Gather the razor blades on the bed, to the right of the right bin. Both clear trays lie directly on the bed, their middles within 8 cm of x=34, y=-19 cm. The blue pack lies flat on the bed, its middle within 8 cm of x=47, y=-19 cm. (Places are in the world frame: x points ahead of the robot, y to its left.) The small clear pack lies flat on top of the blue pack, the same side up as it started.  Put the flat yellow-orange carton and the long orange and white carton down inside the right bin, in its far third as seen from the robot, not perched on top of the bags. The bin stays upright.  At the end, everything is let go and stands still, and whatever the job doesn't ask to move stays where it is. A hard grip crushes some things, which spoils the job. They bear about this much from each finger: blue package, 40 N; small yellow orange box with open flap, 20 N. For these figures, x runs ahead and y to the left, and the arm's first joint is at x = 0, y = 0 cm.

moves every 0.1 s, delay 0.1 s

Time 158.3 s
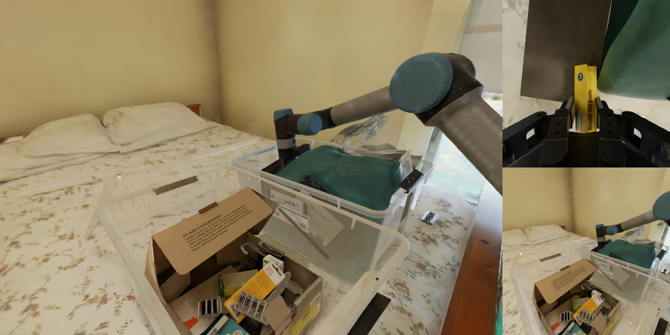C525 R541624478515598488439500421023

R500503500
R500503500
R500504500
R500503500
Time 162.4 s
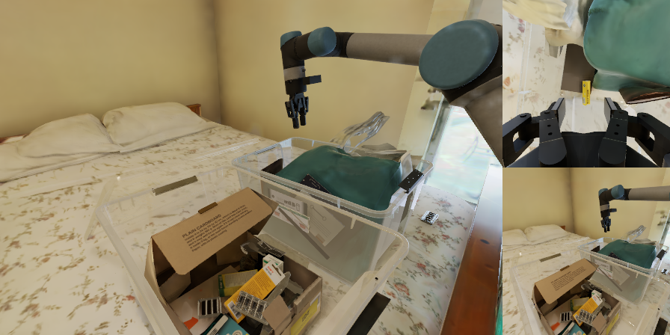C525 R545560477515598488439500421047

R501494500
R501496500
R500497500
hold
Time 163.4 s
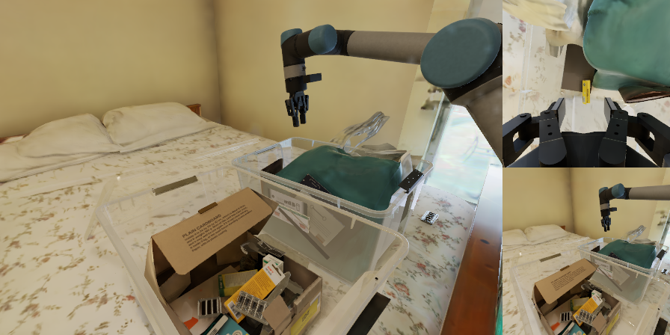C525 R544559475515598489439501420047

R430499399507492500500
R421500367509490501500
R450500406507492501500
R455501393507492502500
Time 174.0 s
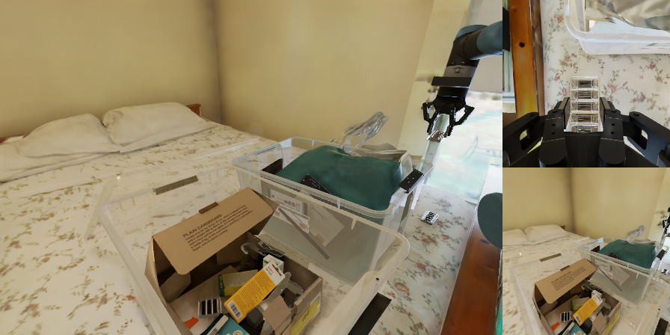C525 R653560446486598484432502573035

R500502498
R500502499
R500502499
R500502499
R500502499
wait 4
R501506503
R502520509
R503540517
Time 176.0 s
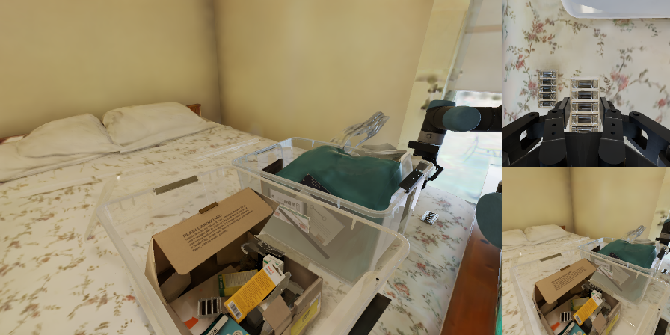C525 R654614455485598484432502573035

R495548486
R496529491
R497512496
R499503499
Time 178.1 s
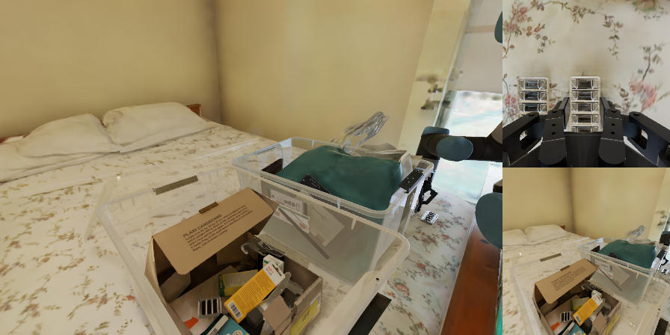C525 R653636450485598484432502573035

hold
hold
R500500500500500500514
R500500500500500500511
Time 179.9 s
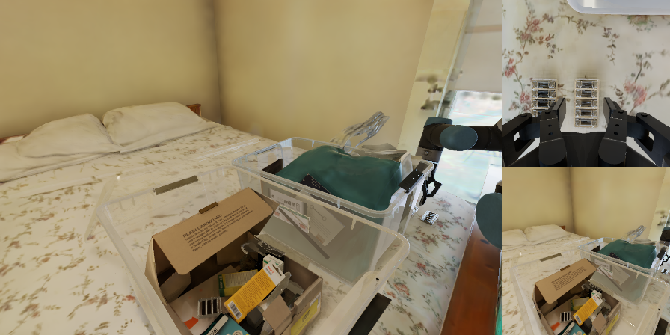C525 R652627449486597483431503573046

R502436497506484498500
R502436497506484497512
R501436497506484497512
R501436497506484497512
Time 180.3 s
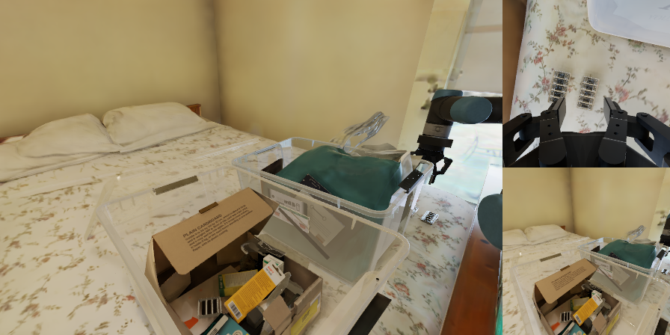C525 R653604448491599488418500557046

R502436498506484498500
R502436497506484498500
R502436497506484498500
R501436496506484497500
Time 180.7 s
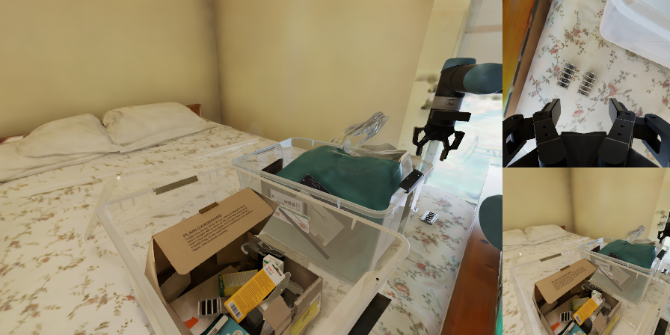C525 R654579447497600494407499537058

R501436497506484497500
R501458498504490498500
R501481500502495499500
hold
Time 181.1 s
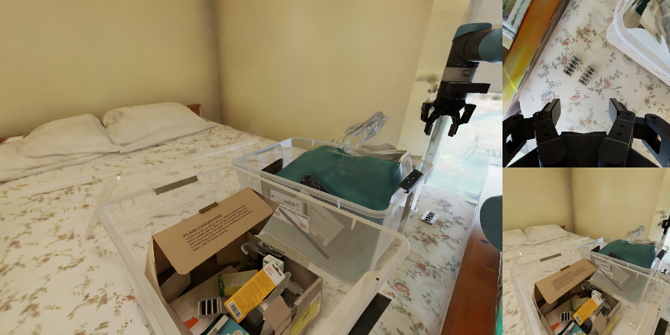C525 R654560446500600500402500522058

hold
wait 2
R498499501500499500500
R490498502501495500500
R477498504501488499500
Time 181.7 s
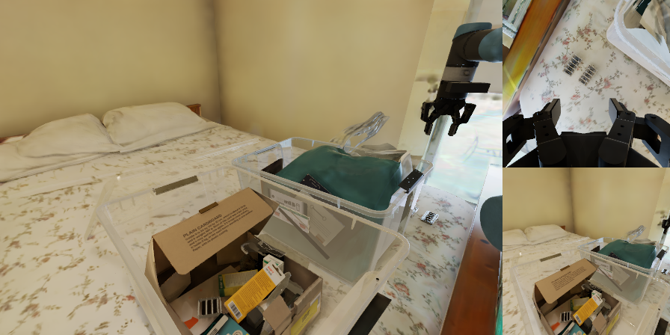C525 R653560446500600500402500520058

R463497506502480498500
R450497507502474498500
R438497505502469498500
R426497501502465498500
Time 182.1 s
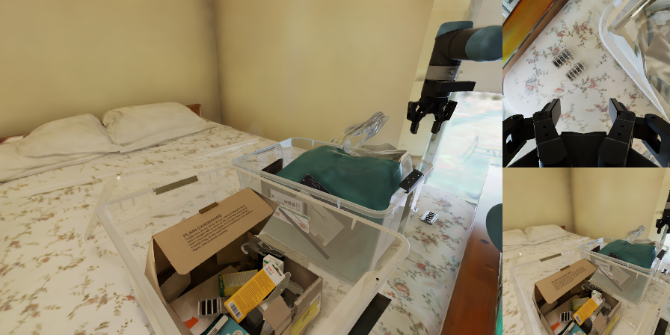C525 R639559447502600503400502495058

R415498495503461497500
R406498487504457497500
R398499477504454497500
R393499466504452497500
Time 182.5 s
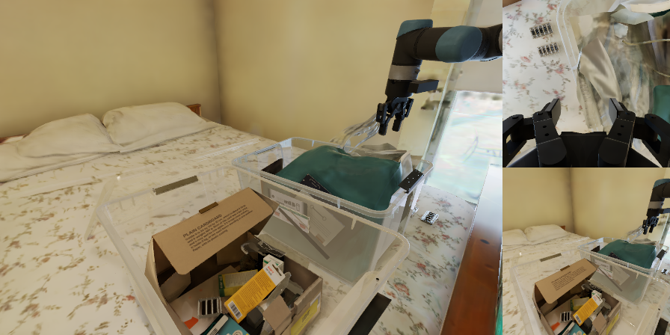C525 R608557444503600508415506447058

R389500454505451497500
R390501441505451497500
R392502429506451497500
R398503418505452497500
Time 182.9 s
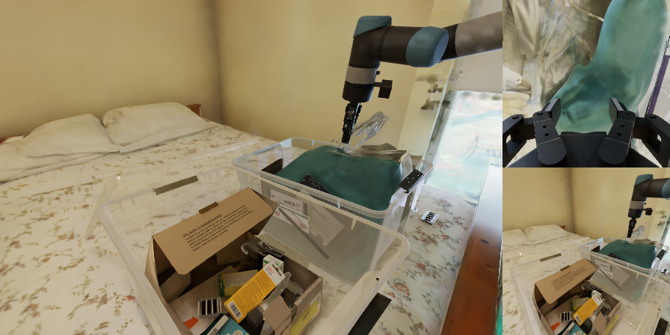C525 R568557426499599515462513408058

R406504409506454498500
R417505402505456498500
R428505400506459499500
R440505401505462499500
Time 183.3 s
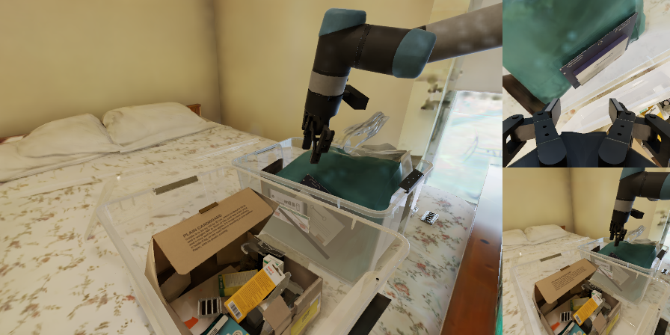C525 R538558397492598519513520403058

R451505407505466499500
R463505416504471499500
R472505430504477499500
R482505447503483500500
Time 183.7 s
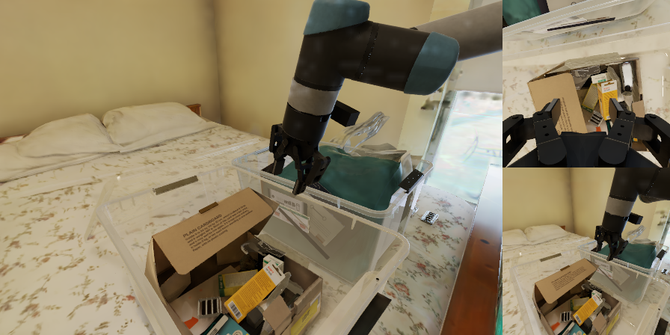C525 R518559359484597520557526422058

R489504468502489500500
R495502486500495500500
R498502497
R499502500
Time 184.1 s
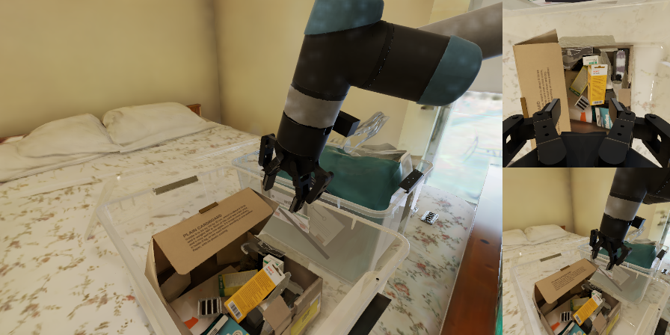C525 R514560348481596520566527430058

R500502500
R500502500
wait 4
R498512501
R492539503
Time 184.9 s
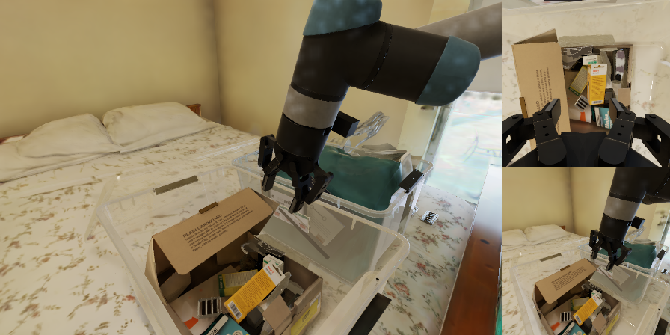C525 R514560348481596519566527430058

R488574505501501499500
R489599506
R496605505501502498500
R503593504
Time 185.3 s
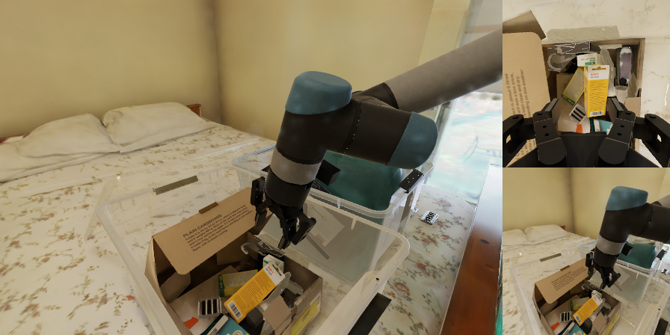C525 R510587350482596520566527430058

R506564502
R505530501
R502508500
hold
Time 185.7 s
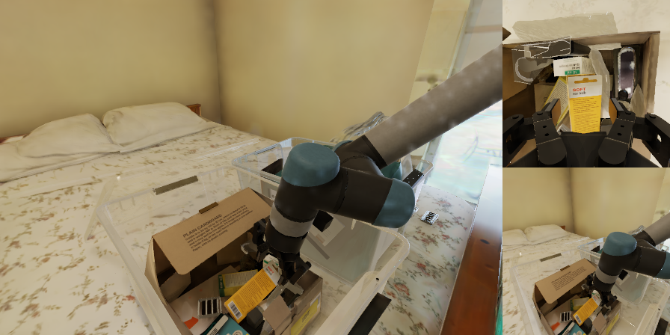C525 R511608350483596521566527429058

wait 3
R500504501
R499508502
R498512503
R498513503
R498513503
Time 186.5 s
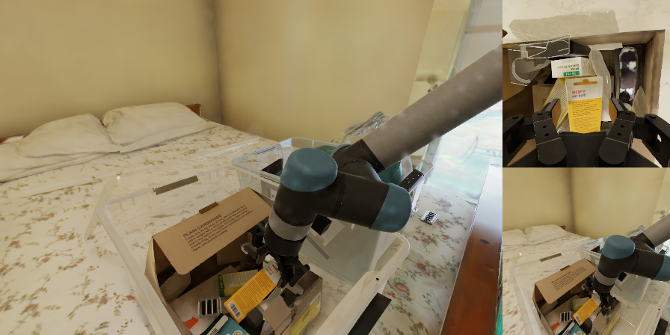C525 R510611351483596521565527429058

R499513503
R499512503
R499510502
R499509502
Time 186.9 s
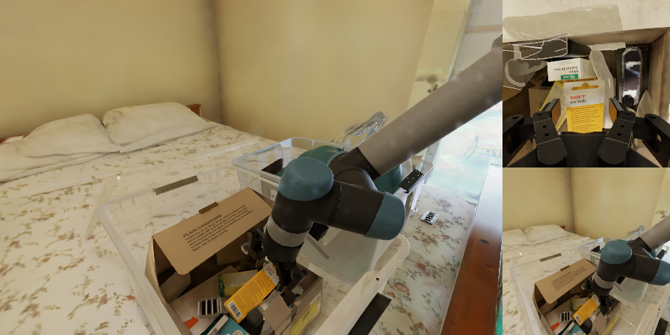C525 R510615352483596521565527429058

R499508502
R499506501500500499460
R499503500500500499460
R500501500500500500460
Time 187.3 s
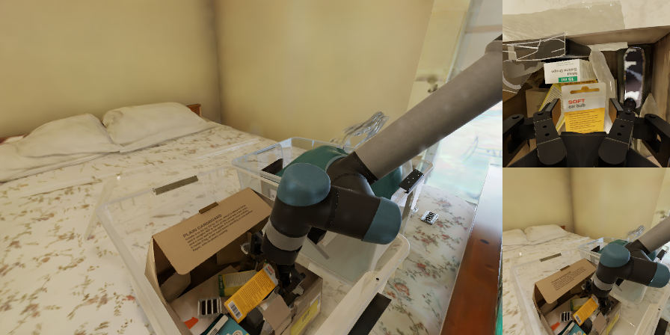C525 R510617353484596521565526429057

R500500500500500500460
R500500500500500500460
R500500500500500500460
R500500500500500500460
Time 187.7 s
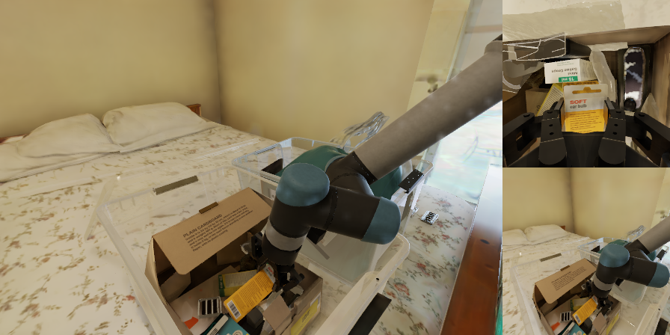C525 R510617353484596521565526429042

hold
hold
hold
hold
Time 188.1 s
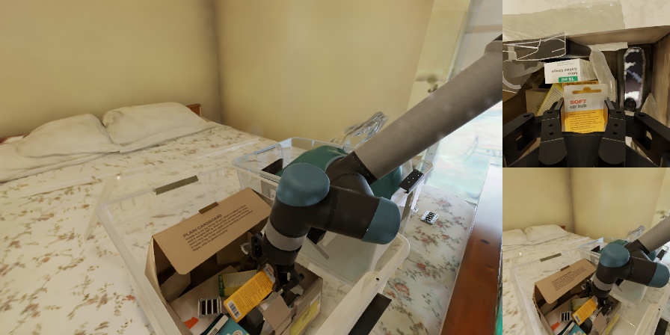C525 R510617353484596521566526429042

R500493499
R501485498
R504468495
R506456493
R506448491
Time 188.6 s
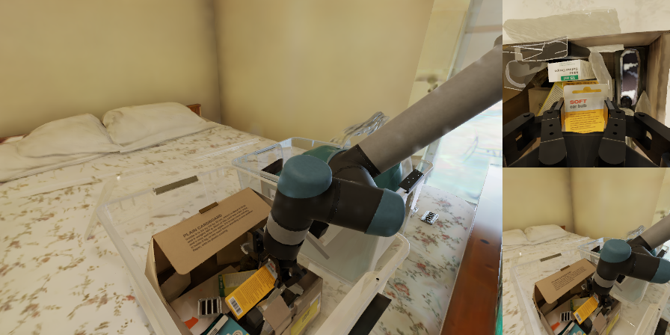C525 R511611352485597521566525429042

R506448491
R505442495
R504437501
R503434505
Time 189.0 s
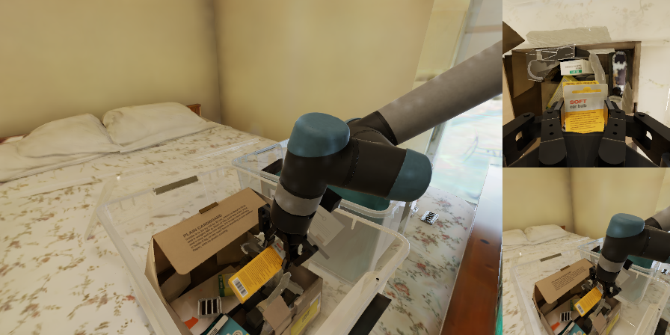C525 R514593349485597521566525429042

R503434505
R503434505
R503433505
R503434506
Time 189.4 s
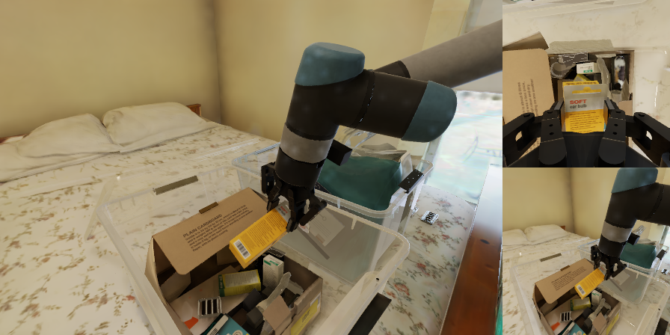C525 R515571351485597521566525429042

R504434506
R502457504
R501479502
R500495500
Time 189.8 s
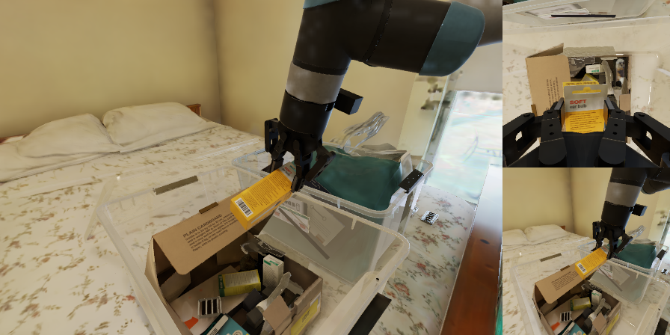C525 R516553353485597521566526429042

R500496500
R500496500
R500497500
R500497500
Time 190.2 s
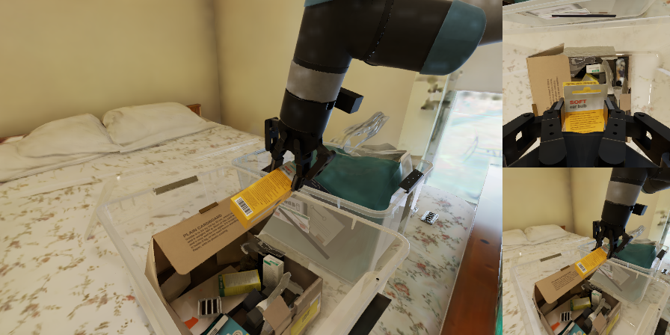C525 R516552353484597521566526429042

R500498500
hold
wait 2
R498500509499502500490
R495500533498510498490
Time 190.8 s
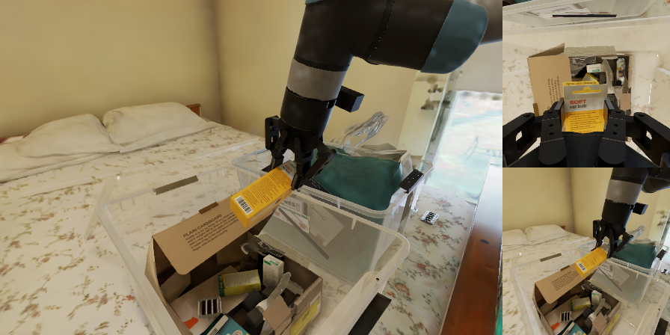C525 R516552353484596521566526429042

R493501568496522496490
R496503603494533494490
R505505631492542493490
R519506650491548492490
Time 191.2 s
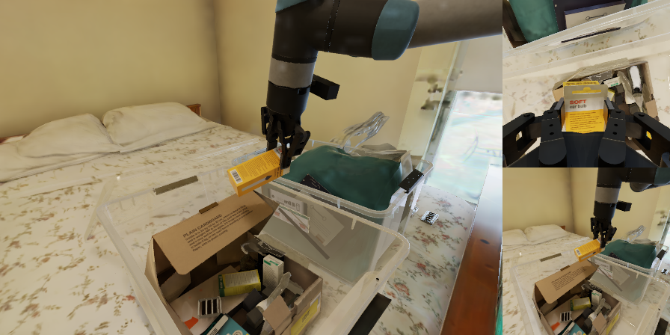C525 R515551373492598520549521415042

R517506599494532494490
R529507601494534494490
R545508613493539493490
R540507600494534494490
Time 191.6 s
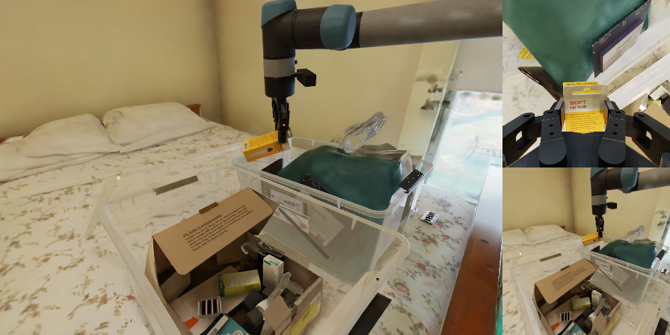C525 R523552422509599509498509400042

R548508589494531494490
R557508588494533494490
R576510607493541492490
R564509577494532494490
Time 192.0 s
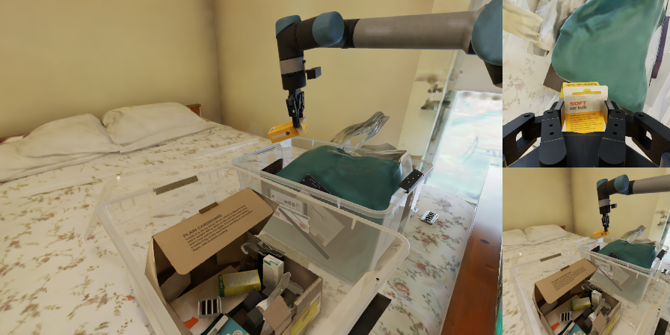C525 R543553459518598495454504411042

R543508547495520496490
R519506520498509498490
R504505505
R499504500
